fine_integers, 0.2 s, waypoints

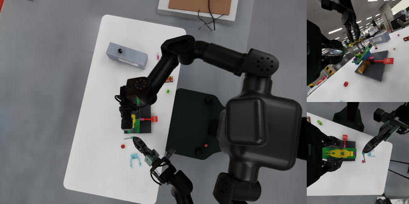R 481 63 192, -7 34 -94, 97 24 2, 37. L 443 174 182, 82 -49 -30, 4 56 -83, 12. Camera 368 57 1193, 2 -11 -99, -98 -22 1
48147,6319,19229,-17527,-22551,-3289,3730,44289,17406,18205,-5034,19585,-10638,1188

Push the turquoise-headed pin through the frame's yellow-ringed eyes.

48016,6416,18527,-17496,-22570,-3266,0,44327,17365,18243,-4995,19675,-10553,0
